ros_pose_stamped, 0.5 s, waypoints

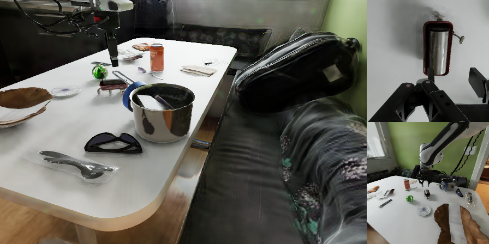R 727 213 117, 6 0 -100, 49 87 3, 51. Camera 272 -507 356, 66 56 -50, 66 -75 4
pose: {position: {x: 0.7272, y: 0.2126, z: 0.1166}, orientation: {x: 0.252, y: 0.967, z: 0.009, w: 0.028}}
gripper: {position: 0.0508}

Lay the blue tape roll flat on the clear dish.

pose: {position: {x: 0.6718, y: 0.1427, z: 0.1713}, orientation: {x: 0.278, y: 0.954, z: -0.041, w: 0.109}}
gripper: {position: 0.0502}
